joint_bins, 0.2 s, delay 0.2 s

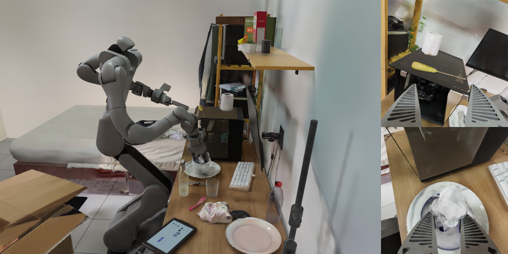R joints -56 -25 -44 -115 -22 -71 56, 415 29 66, 17 42 -89, 93 -37 0, 63. L joints 158 -18 -7 -165 -19 13 -16, 300 261 327, 93 1 -37, 14 -93 33, 119. Camera 522 -1544 862, -10 93 -34, 99 11 0

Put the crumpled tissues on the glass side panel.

127 128 128 127 127 127 126 115 128 128 128 128 128 128 128 253
